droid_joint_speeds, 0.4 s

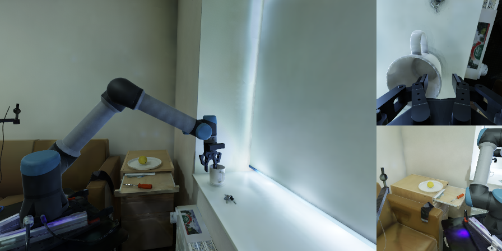R joints -216 -47 73 -119 -90 84, 690 -331 170, 4 -3 -100, -86 50 -5, 42. Camera -195 -844 549, 79 60 -13, 61 -79 2

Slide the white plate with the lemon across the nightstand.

[0.00, -0.03, -0.02, 0.05, 0.00, 0.00, 0.50]
